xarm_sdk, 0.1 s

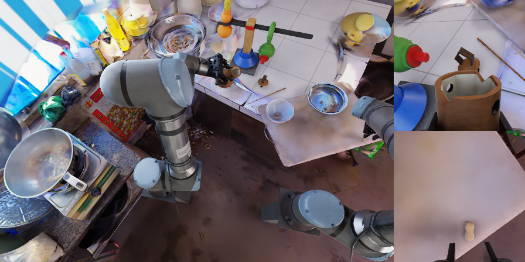R 374 -588 66, -1 0 -100, -18 -98 0, 32. L 584 67 141, 35 -72 -60, -92 -15 -36, 58. Camera -108 3 973, 38 19 -91, 21 -97 -11
right.set_servo_cartesian([374.4, -588.3, 66.2, -180.0, 0.4, -10.3])
right.set_gripper_position(315)
left.set_servo_cartesian([584.1, 67.3, 140.9, -149.5, -45.6, -103.4])
left.set_gripper_position(566)

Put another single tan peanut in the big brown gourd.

right.set_servo_cartesian([370.2, -590.6, 64.7, -180.3, 0.4, -10.6])
right.set_gripper_position(310)
left.set_servo_cartesian([584.0, 67.3, 140.8, -149.5, -45.6, -103.4])
left.set_gripper_position(174)
